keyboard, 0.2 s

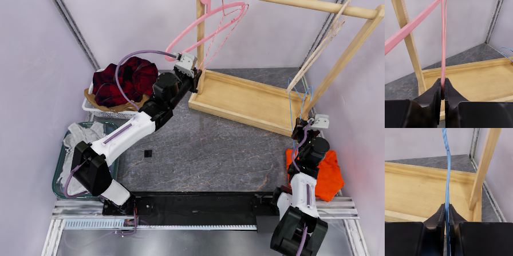R 397 773 459, 14 0 99, 99 0 -14, 4. L 1 612 577, 54 -2 84, 84 0 -54, 3. Camera 967, -3 87 49, 100 4 0

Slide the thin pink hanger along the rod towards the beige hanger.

R> x4 L> a1 r9 s1 x3
